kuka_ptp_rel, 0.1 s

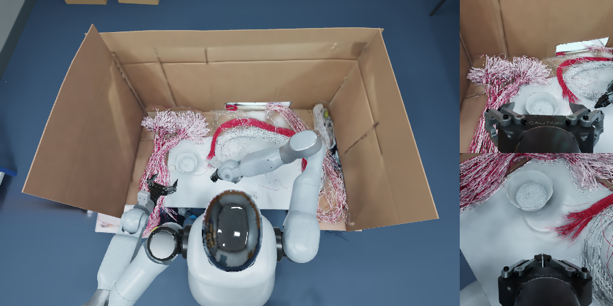R joints 28 77 -94 105 121 -19 35, 355 113 82, 18 33 -93, 79 -62 -6, 3. L joints 133 -52 -71 -137 -45 17 9, 305 319 229, 79 -22 -56, -28 -96 -1, 101. Camera -17 3 1393, 36 1 -93, 3 -100 0

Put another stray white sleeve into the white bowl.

R: PTP_REL {A1 -2.16, A2 2.09, A3 1.26, A4 -3.14, A5 -0.54, A6 3.07, A7 0.25}
R: GRIP(0.0)
